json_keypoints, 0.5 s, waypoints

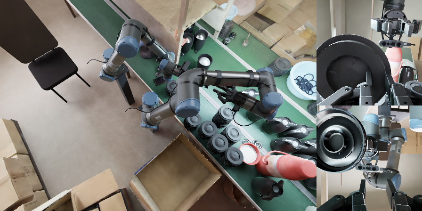R 303 -519 498, -22 95 -20, -97 -23 -1, 32. L 316 -430 424, 35 -94 3, -94 -34 6, 21. Camera -242 -622 1361, 23 27 -94, 76 -65 0
{"right": {"points": [329.3, -633.0, 522.6, 328.1, -512.7, 498.1, 277.6, -524.4, 497.9]}, "left": {"points": [274.7, -317.4, 419.5, 297.1, -437.0, 424.8, 335.5, -422.9, 422.3]}}

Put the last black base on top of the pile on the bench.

{"right": {"points": [329.3, -633.0, 522.4, 328.0, -512.7, 498.0, 277.9, -524.3, 497.8]}, "left": {"points": [296.4, -319.3, 369.3, 334.3, -417.2, 310.4, 351.6, -407.5, 308.7]}}
